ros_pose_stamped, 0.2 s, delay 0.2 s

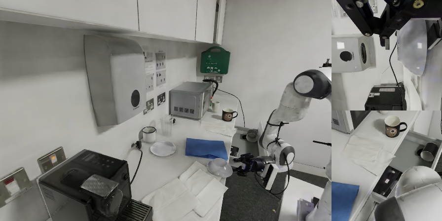R 396 55 28, 62 77 12, 8 8 -99, 58. Camera 226 789 591, 60 -71 -36, -76 -64 -1
pose: {position: {x: 0.3964, y: 0.0552, z: 0.0280}, orientation: {x: -0.629, y: 0.217, z: -0.254, w: 0.702}}
gripper: {position: 0.0575}

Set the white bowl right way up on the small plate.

pose: {position: {x: 0.3987, y: 0.0559, z: 0.0349}, orientation: {x: -0.633, y: 0.236, z: -0.252, w: 0.693}}
gripper: {position: 0.0577}
